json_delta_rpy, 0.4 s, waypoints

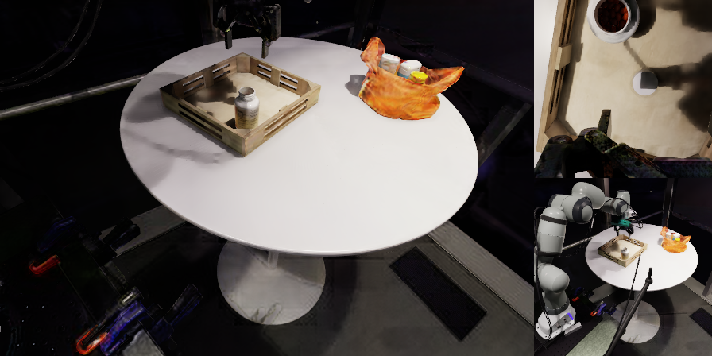R 688 96 139, 2 0 -100, -31 95 -1, 88. Camera 229 -355 416, 53 42 -73, 66 -74 6

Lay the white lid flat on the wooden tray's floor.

{"arm": {"position": {"x": 4.0, "y": 1.6, "z": -1.4}, "rotation": {"roll": 0.1, "pitch": 0.8, "yaw": 0.1}}}
